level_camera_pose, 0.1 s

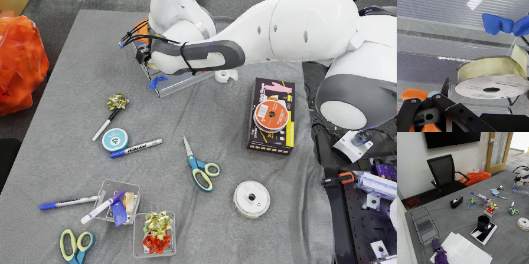R -145 673 639, -27 93 27, -78 -5 -62, 88. Camera 742, 0 89 46, 100 0 0
R464668410473593527422495438088

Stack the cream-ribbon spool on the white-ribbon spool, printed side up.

R464668410473593527422495438084
